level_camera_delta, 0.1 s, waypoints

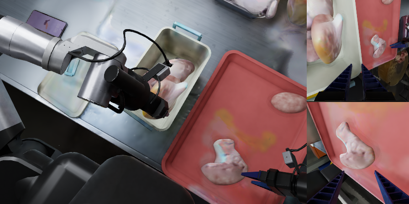R 332 837 -102, -62 77 14, 66 62 -42, 75. L 33 705 110, 52 85 -11, 68 -49 -54, 26. Camera 914, 0 98 20, 100 0 0

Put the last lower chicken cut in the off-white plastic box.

R500500501500500500501 L544508466498502502482
